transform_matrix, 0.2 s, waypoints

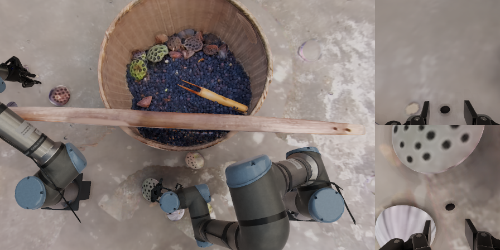R -16 26 51, 0 0 -100, 94 -34 0, 46. L 589 846 55, 21 -31 -93, -82 -57 0, 45. Camera 61 -68 1307, 23 4 -97, 4 -100 -3
right matrix: 0.339 0.941 0.002 -0.016 0.941 -0.339 -0.001 0.026 -0.001 0.002 -1.000 0.051; gripper: 0.046
left matrix: 0.531 -0.820 0.213 0.589 -0.758 -0.572 -0.312 0.846 0.378 0.004 -0.926 0.055; gripper: 0.045

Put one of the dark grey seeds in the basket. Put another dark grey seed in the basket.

right matrix: 0.339 0.941 0.001 -0.012 0.941 -0.339 -0.001 0.029 -0.001 0.001 -1.000 0.054
left matrix: 0.531 -0.820 0.214 0.589 -0.759 -0.572 -0.312 0.846 0.378 0.003 -0.926 0.056; gripper: 0.046
